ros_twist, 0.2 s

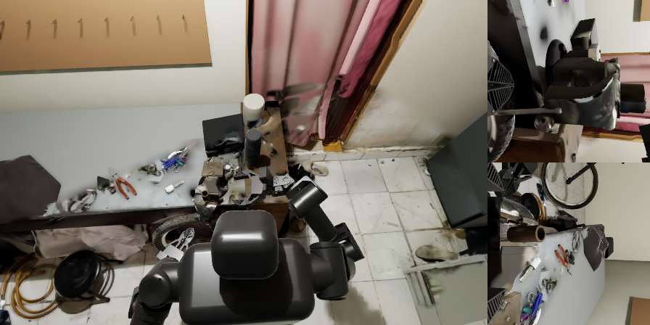R 344 42 205, 9 95 -31, 100 -10 0, 94. L 238 222 19, 84 -52 -14, -53 -85 0, 0. Camera -81 7 1175, 49 -2 -87, -5 -100 0

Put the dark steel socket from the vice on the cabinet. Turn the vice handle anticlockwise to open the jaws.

right_twist: {linear: {x: -0.004, y: 0.031, z: -0.007}, angular: {x: -0.03, y: 0.00, z: 0.05}}
right_gripper: {position: 0.094}
left_twist: {linear: {x: -0.005, y: -0.011, z: -0.018}, angular: {x: 0.00, y: 0.00, z: 0.01}}
left_gripper: {position: 0.000}
